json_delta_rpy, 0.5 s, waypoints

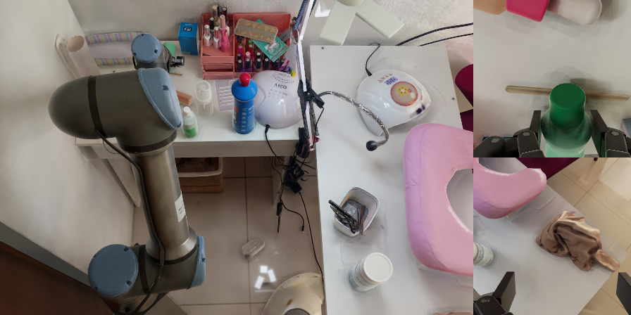R 379 -368 418, 47 -2 -88, -2 -100 1, 88. L 520 771 21, 34 32 -88, -68 74 0, 45. Camera 67 -23 1240, 29 30 -91, 72 -70 0

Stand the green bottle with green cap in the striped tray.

{"left": {"position": {"x": -5.9, "y": -0.5, "z": 33.4}, "rotation": {"roll": 0.3, "pitch": 2.5, "yaw": -2.2}, "grip": 0.05}}
